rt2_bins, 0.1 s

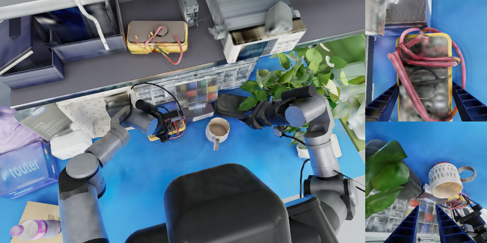R 394 -309 167, 36 30 -88, -64 77 1, 32. L 492 -5 29, 19 -39 -90, -98 -8 -17, 86. Camera 88 27 1021, 38 -10 -92, -26 -97 0

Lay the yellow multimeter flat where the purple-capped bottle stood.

0 128 128 128 128 128 128 177 125 130 131 128 128 128 96
